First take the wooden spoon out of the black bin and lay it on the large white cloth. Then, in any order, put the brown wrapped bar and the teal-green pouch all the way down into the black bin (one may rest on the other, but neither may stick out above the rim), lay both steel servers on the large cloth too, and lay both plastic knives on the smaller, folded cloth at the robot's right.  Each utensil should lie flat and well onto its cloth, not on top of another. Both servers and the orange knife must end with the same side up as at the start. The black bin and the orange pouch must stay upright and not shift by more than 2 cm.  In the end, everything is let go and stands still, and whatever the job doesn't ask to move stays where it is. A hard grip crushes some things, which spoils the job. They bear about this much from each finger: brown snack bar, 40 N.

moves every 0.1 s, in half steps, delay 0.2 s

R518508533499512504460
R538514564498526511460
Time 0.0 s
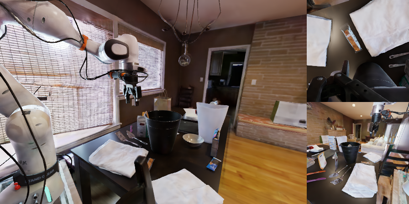C511 R470539422504600500436502576089e372460354

R565524614495542517460
R590530653494554523460
R606538676493560528470
R612542685491562530479
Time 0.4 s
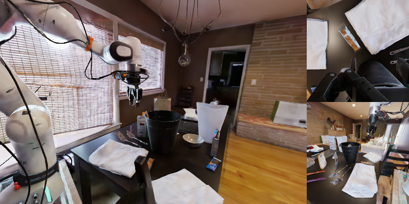C511 R474540430501600500446500584063e378459359

R614546685489562532488
R611546683489562532500
R600546667491560530500
R589546649491558528500
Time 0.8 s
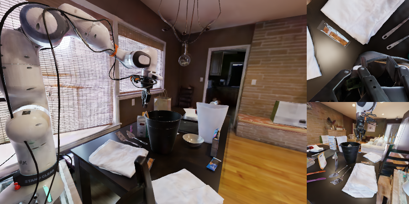C511 R488547454488599500474497596037e403461380

R568536612492546524500
R551524584495534517500
R531506551496520511500
R517492529497512507500
